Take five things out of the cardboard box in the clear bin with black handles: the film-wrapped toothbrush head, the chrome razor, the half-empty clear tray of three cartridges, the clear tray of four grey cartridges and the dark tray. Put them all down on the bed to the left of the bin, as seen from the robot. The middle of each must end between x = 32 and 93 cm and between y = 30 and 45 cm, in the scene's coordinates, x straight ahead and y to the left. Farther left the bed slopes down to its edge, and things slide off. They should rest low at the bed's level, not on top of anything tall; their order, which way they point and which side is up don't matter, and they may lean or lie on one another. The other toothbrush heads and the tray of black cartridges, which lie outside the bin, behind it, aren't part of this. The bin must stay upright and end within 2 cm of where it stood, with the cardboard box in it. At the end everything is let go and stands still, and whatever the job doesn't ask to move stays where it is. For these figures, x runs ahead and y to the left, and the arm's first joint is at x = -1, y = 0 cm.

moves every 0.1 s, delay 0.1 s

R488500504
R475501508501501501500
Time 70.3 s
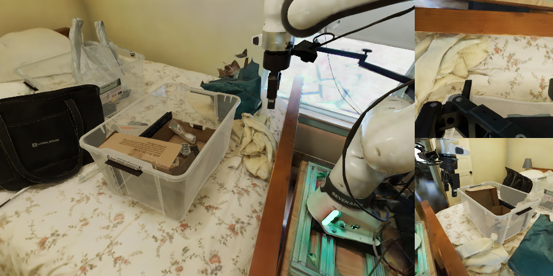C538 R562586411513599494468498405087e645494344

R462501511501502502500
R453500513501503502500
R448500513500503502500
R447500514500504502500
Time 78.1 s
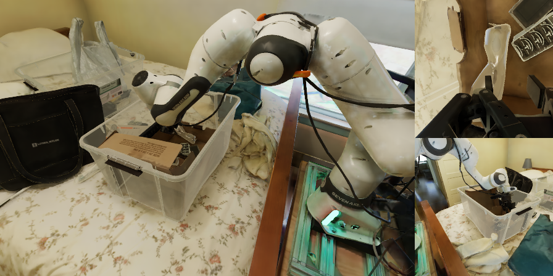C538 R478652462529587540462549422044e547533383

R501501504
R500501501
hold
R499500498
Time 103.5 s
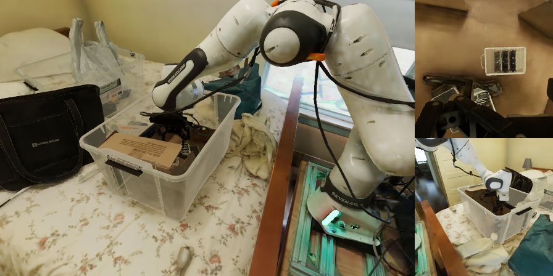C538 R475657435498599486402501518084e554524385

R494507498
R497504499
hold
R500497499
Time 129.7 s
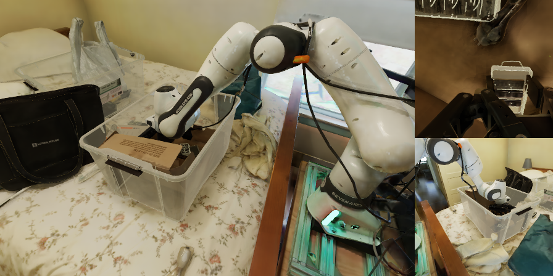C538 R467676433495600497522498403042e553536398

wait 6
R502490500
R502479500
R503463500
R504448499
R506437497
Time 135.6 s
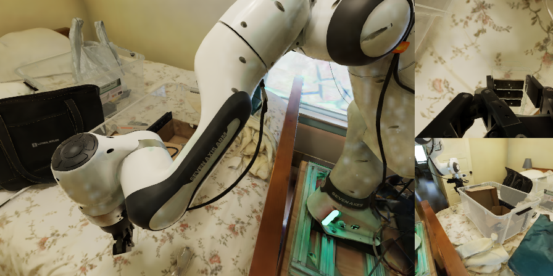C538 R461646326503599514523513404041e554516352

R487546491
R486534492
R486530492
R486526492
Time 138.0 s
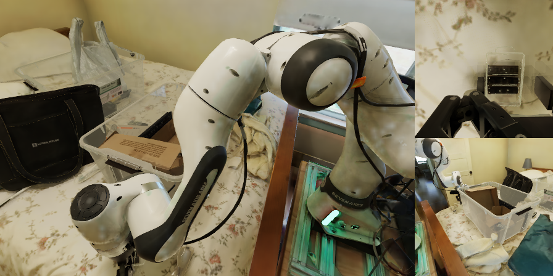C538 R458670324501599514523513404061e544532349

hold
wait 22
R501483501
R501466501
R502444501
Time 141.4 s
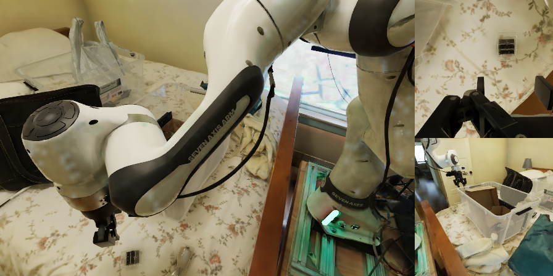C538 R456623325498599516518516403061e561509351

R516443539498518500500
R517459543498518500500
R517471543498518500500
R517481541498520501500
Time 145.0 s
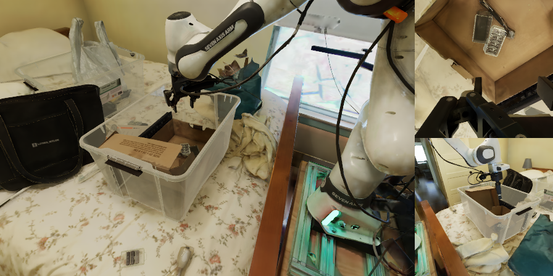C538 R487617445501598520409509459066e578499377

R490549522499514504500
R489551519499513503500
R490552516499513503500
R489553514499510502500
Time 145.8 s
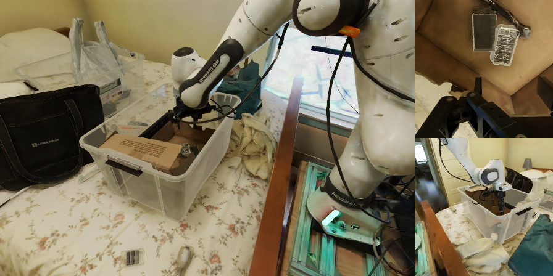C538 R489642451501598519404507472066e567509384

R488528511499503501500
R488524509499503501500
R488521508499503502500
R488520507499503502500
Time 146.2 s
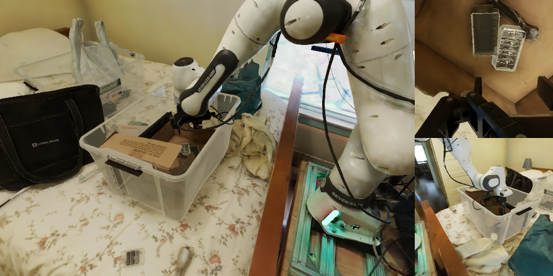C538 R489650453501598519404507472066e563514386

R489520507
R489520507
R489519507
R489519507
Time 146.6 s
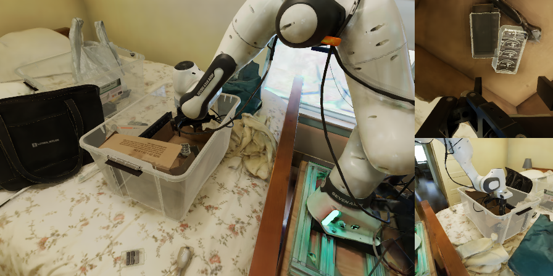C538 R489653453501598519404506472066e562516388

R489519507
R489516506
R489513506
R489510505
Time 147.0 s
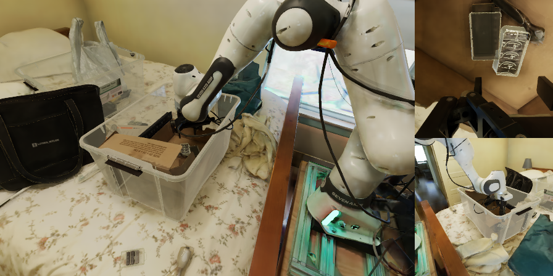C538 R489656454501598519404506472066e560517388

R489509505
R489508505
R491508504
R493507503
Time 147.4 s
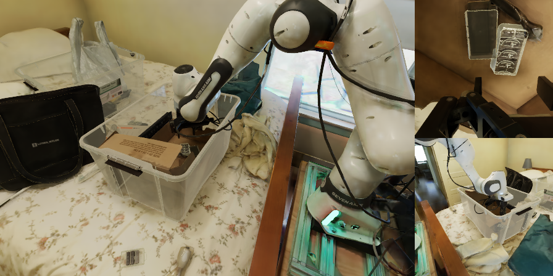C538 R487657455500598519404505474066e559519389

R496504501
R498501500
hold
R501498498
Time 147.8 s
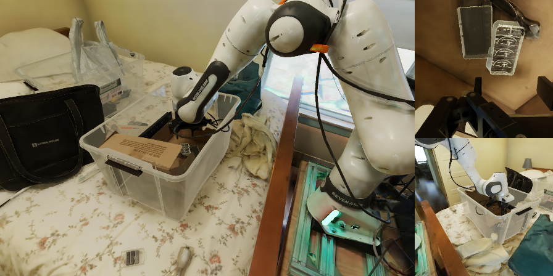C538 R486659456500598518403505475066e558521390

R502498498
R502498498
R503498498
R503498498
R503498498
R503498498
R503498498
R503498498
R503498498
R503498498
R502498498
R502498499
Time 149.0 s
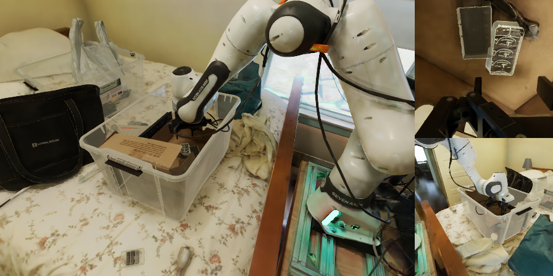C538 R486658455500598518403505475066e558520390

R501499499
hold
hold
hold
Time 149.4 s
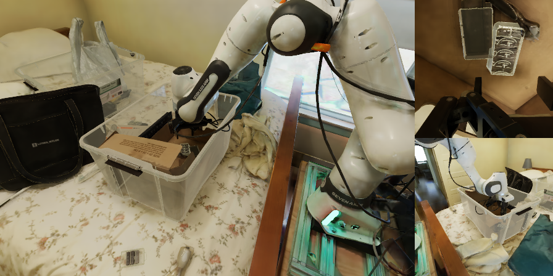C538 R487658455500598518403505475066e559520390

hold
R500509502
R501519504
R501528506
R500534508
R497531510
R493529511
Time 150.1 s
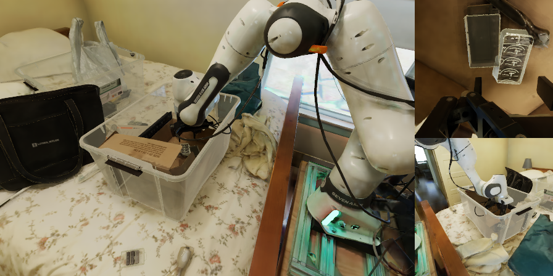C538 R489663454502599517403507475066e558522390

R490526512502499502500
R488523512502499503500
R488521512502499503500
R489520512502499503500
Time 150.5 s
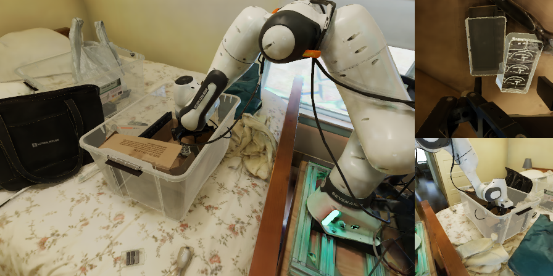C538 R490668455502599517403507475066e556525392

R489520512502499502500
R489517512
R489517511502499502500
R490517511502499503500
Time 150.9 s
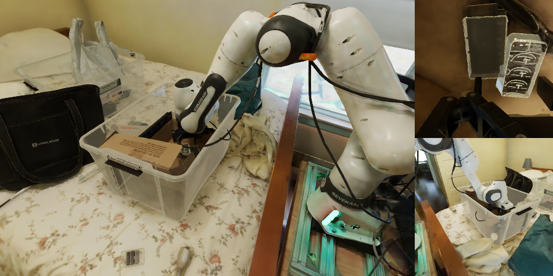C538 R490671455503598517404507475066e555527392

R490516511502499503500
R491515511502499503500
R490513511
R490511510
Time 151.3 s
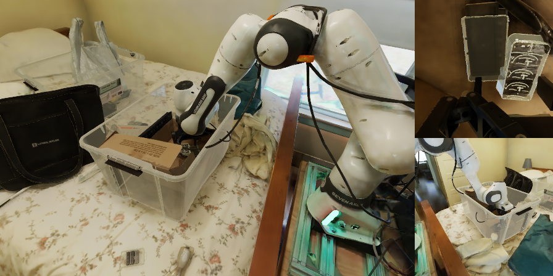C538 R490673456502598517404507475066e554529393

R490510510
R490509509
R491509509
R492509508
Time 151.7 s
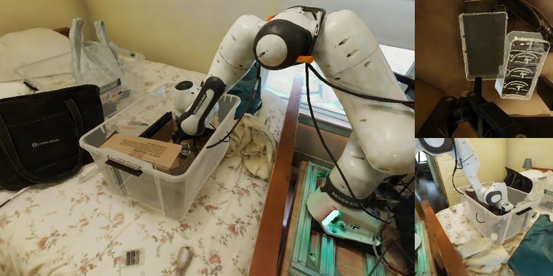C538 R489673456501598518404506474066e554529393

R495507506
R497504504
R498501501
hold
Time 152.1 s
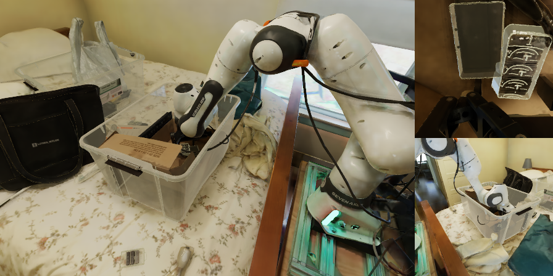C538 R487676458500598519404505474066e553532394

R500497499
R501498498
R502498498
R502498498
R502498498
R502498498
R502498498
R502498498
R502498498
R502498498
R502498498
R502498498
R502498498
R502499498
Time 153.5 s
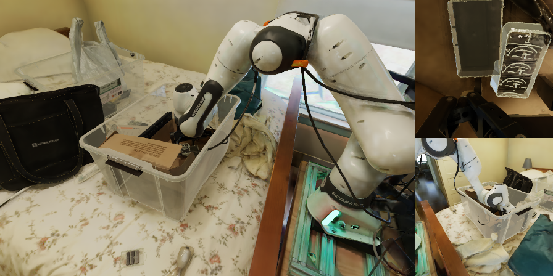C538 R487675459500598519404505474066e553532394

R501499498
hold
hold
hold
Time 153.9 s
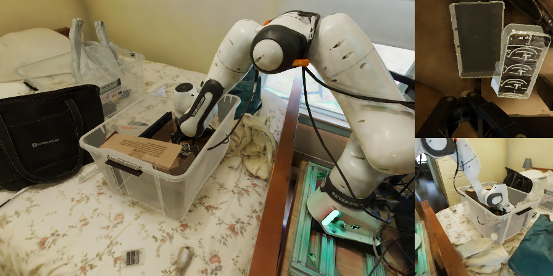C538 R487675458500598519404505474066e553532394

hold
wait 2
R500500501500501499460
R500500501500501499460
R500500501500501499460
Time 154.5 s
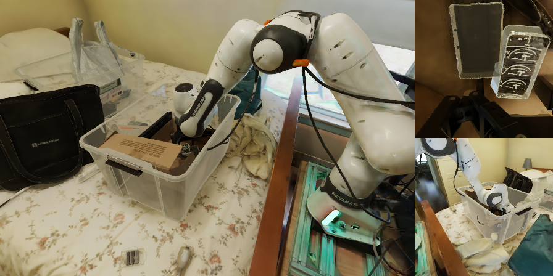C538 R487675458500598519404505474057e553532394

R500500501500500500460
R500500502500500500460
R500501502500500500463
R500501502500500500463
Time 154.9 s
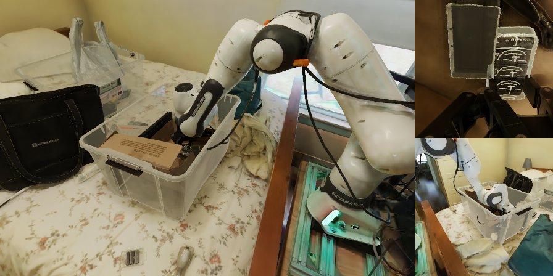C538 R487675458500598519404505474036e553532394

R500501502500500500463
R500500502
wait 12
R499491498
R499480496
R499464493
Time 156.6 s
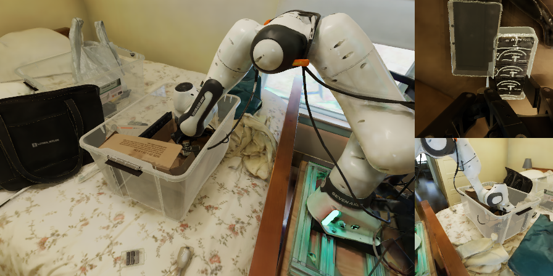C538 R487674458500598519404505474036e553531394

R500450490
R502441487
R505437483
R506431480
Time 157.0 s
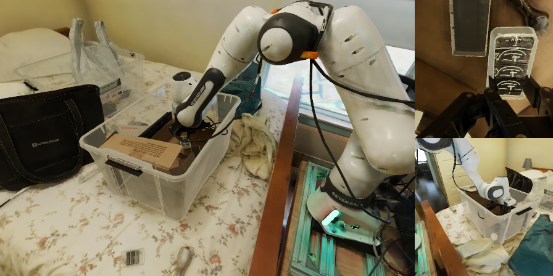C538 R485662459500598519404504474036e557524392

R507426478
R507420477
R507417477500501499490
R506418473500503499490
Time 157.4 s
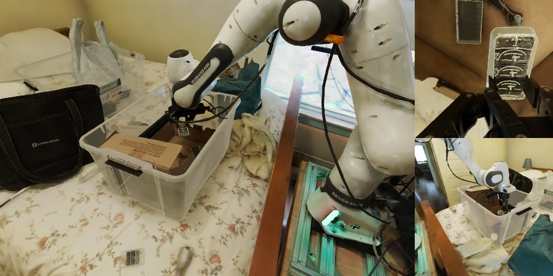C538 R483641455500598518404504474036e564513386

R504421470501505499490
R499429461501507500490
R495436454501508500490
R493450453502508500490
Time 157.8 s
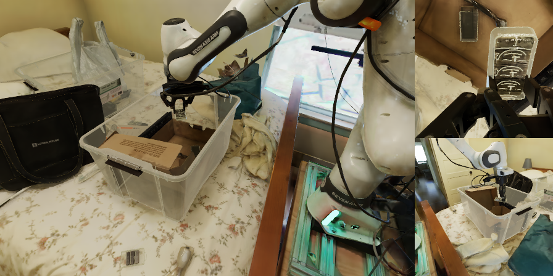C538 R481617447500599517403504476036e573503378

R492462456502507499490
R491473459503508499490
R490480462503509499490
R488485463504509499490
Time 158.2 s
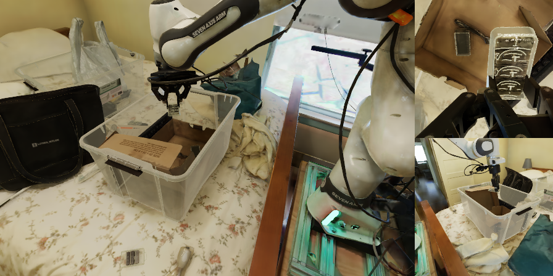C538 R477605432501599515402504481036e577498372

R486487462504509499490
R485489462504509500490
R484490461504509500490
R484493461504508500490
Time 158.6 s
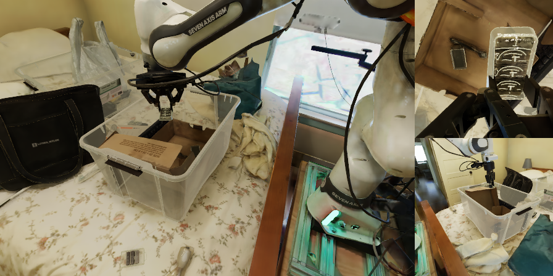C538 R473601418503599515401505488036e577498368

R484494461504508500490
R483496461504507500490
R483498462504507500490
R481499463504507500490
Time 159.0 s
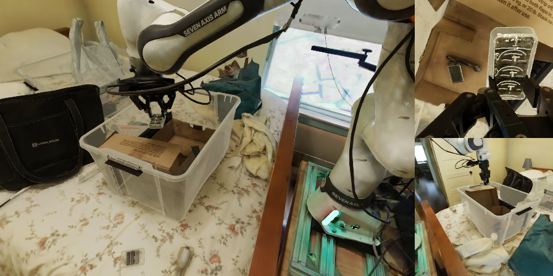C538 R468599403504599515400505493036e576498365

R480501463504507500490
R478502463504507499490
R477504463504507499490
R476504463504507500490
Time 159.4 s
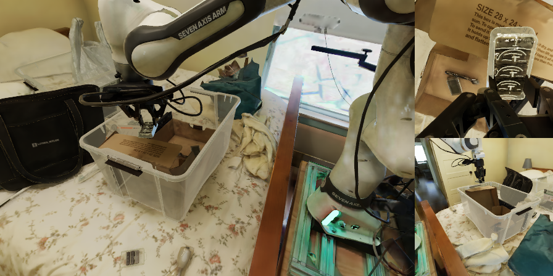C538 R464599391505599515400505497036e575499362

R475504463504507500490
R475504462504508500490
R475504462504508500490
R474506461503508500490
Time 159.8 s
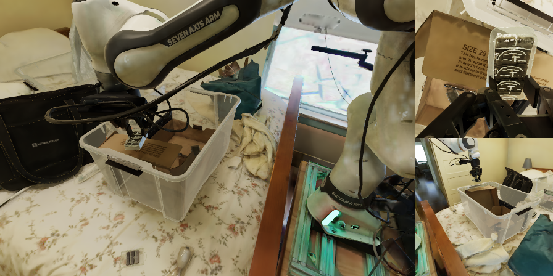C538 R458599376506599515400506502036e570501358

R474507461503508500490
R474510461503509501490
R474512460503510501490
R474517460503510501490
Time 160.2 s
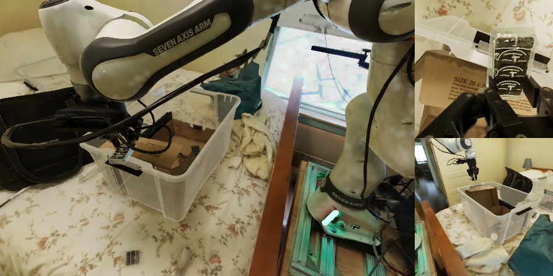C538 R453600363507599516400506507036e565505355

R474520460502511500490
R474525462502510500490
R475529463501509501490
R476535466501508501490
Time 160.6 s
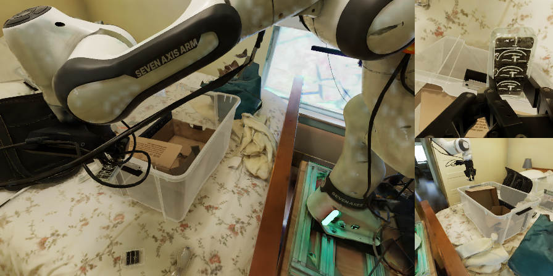C538 R449604353508598516401506513036e560510351

R478539468501508501490
R480543473501508501490
R481546476501508502490
R482549482501508502490
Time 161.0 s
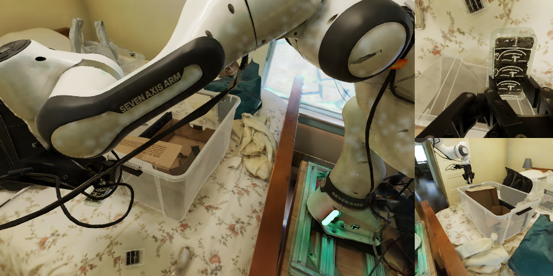C538 R446614344510598516402507517036e554517348

R482551485501508503490
R484553490501507503490
R485554493501507504490
R487554495500506504490
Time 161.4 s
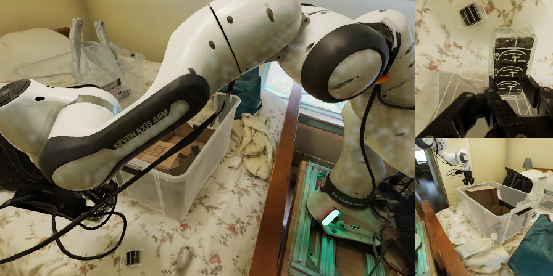C538 R444628340512598516403508522036e549524346

R488554497500505504490
R489553497501504504490
R490553498501503503490
R490554499501503503490
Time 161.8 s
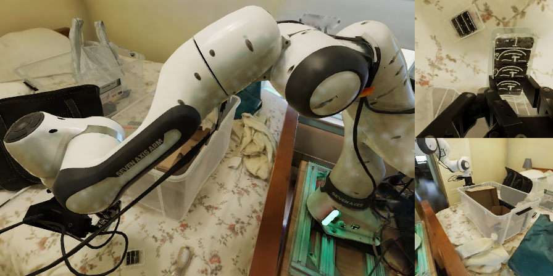C538 R444644339512598515403508523036e545531345

R490553499501503504490
R489540499501503504490
R489535498501503504490
R489531498501503504490
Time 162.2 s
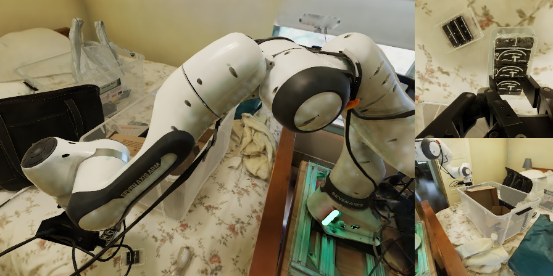C538 R444656340512598515403509523036e542537345

R490529498501503504490
R490527498502503504490
R491524498502503504490
R491521498502503504490
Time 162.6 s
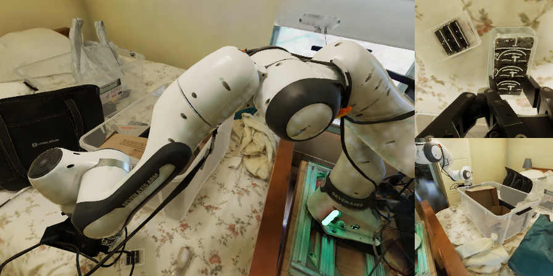C538 R443663339512598515403509523036e540541344

R491519498502503504490
R491518499502503504490
R491514499502503504490
R491514499502503503490
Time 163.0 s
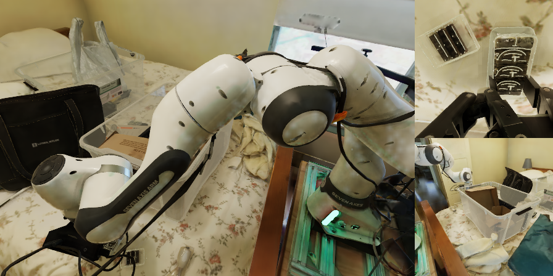C538 R443666339512598515403508524036e539543344

R491515499501503503490
R492515499501503503490
R493513499501503503490
R493511499502502503490
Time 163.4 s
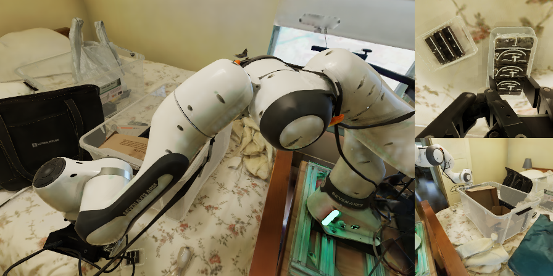C538 R443668339512598515403509524036e539545344

R492509499502502504528
R492507499502502504528
R493507499502502504528
R493507499502502504519
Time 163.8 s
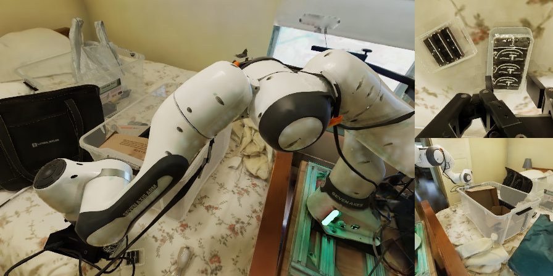C538 R443669339512598515403508524049e539546344

R495507499501502503510
R497506499
R498503499
hold
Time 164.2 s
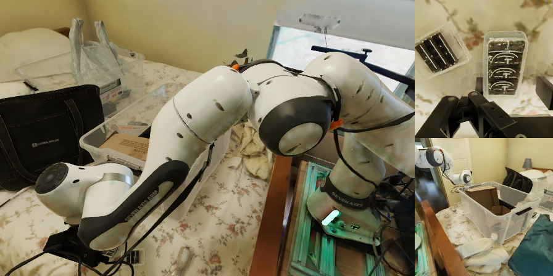C538 R441671339509598516403505525064e539547343

hold
hold
hold
hold
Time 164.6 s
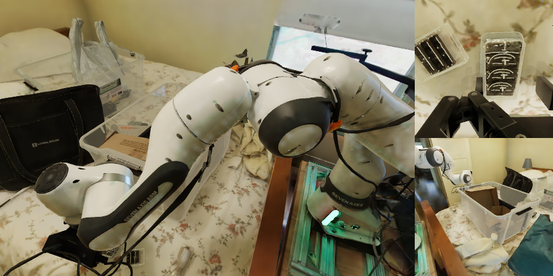C538 R441671339509598516404505526064e539546343

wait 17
R501483500
R501466500
R501442500
R502423500
R505412501
R508410501
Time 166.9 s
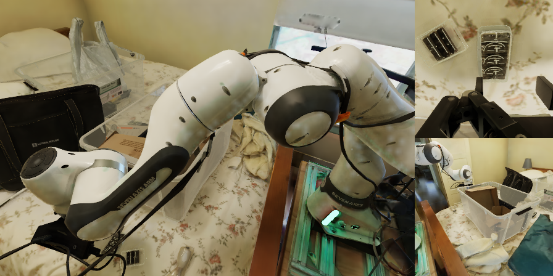C538 R438654338509598516404504526064e541539343

R511412502
R511415503500498499500
R514419509499496499500
R516421516498495499500
